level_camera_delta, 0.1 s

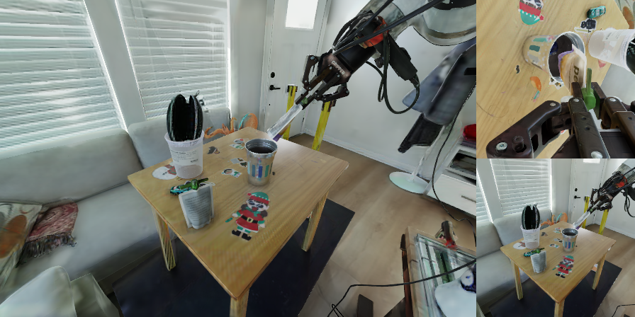R 161 125 471, -60 80 5, -79 -60 12, 16. Camera 377, 0 53 85, 100 -1 0

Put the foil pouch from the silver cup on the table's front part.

R503499502500502497484
